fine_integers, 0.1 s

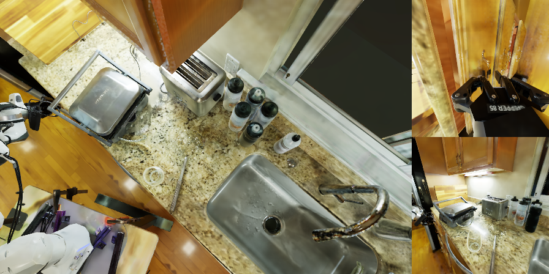R 546 485 -128, 62 -25 -74, -69 29 -67, 31. Camera 388 -459 1001, 23 8 -97, 34 -94 0
54557,48498,-12829,-14491,21737,-8291,3088

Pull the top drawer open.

54356,48463,-12751,-14507,21713,-8373,5
